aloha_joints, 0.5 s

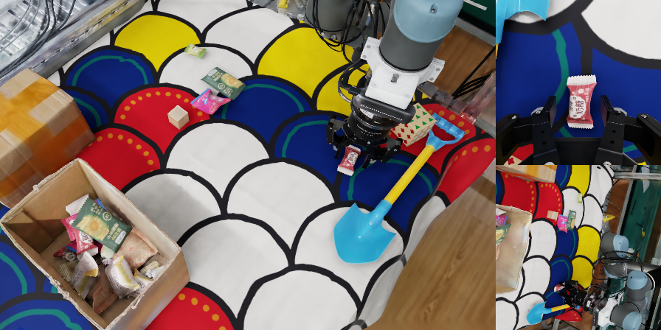R joints 24 -101 126 -115 -90 9, 295 251 21, 0 0 -100, 28 -96 0, 55. Camera 784 327 744, -41 -28 -87, -62 79 4
[0.413, -1.760, 2.197, -2.001, -1.569, 0.165, 0.62]

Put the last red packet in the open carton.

[0.411, -1.753, 2.200, -2.006, -1.568, 0.162, 0.33]
